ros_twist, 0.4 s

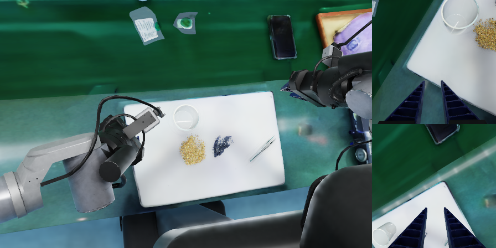R 330 -261 124, 29 6 -96, -47 -86 -20, 32. L 265 157 66, 33 -36 -87, -84 -54 -9, 31. Camera 167 183 852, 13 -21 -97, -12 -97 19

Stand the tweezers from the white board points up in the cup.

right_twist: {linear: {x: -0.236, y: 0.006, z: -0.124}, angular: {x: 0.02, y: 0.55, z: -0.82}}
right_gripper: {position: 0.030}
left_twist: {linear: {x: -0.019, y: 0.246, z: -0.062}, angular: {x: 0.77, y: 0.57, z: -0.37}}
left_gripper: {position: 0.030}
